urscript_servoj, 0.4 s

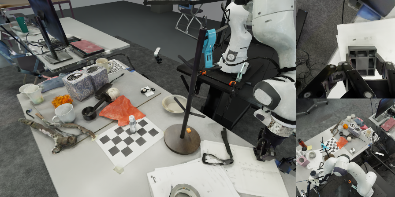R joints 12 47 23 -111 -38 151 127, 472 363 21, 0 0 -100, 89 45 0, 45. Camera 1091 308 657, -55 -54 -64, -71 71 0
servoj([0.2139, 0.8269, 0.4055, -1.9396, -0.6631, 2.6425, 2.2152])
rq_move(125)

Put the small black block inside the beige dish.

servoj([0.1402, 0.7086, 0.4678, -2.0310, -0.6222, 2.6101, 2.1801])
rq_move(241)
